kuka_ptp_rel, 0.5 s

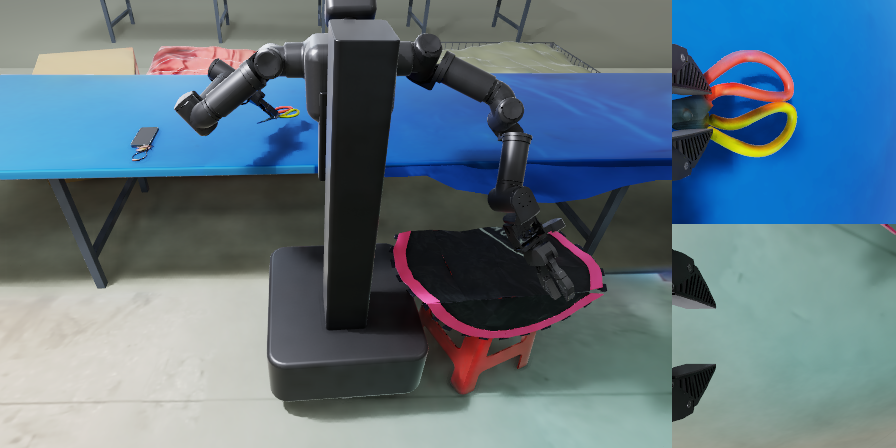R joints 53 -57 70 -71 -158 -39 -8, -487 -632 -81, -56 -46 -68, -71 -14 69, 49. L joints 6 54 5 -124 24 55 -44, 436 258 94, 43 -50 -75, -76 -65 -1, 31. Camera -1329 154 894, 78 -8 -62, -8 -100 3

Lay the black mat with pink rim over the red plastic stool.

R: PTP_REL {A1 0.05, A2 -0.06, A3 -0.04, A4 -0.10, A5 0.24, A6 -0.06, A7 -0.07}
R: GRIP(49.7)
L: PTP_REL {A1 0.56, A2 -0.66, A3 -1.64, A4 2.13, A5 -1.31, A6 -2.95, A7 0.48}
L: GRIP(0.0)
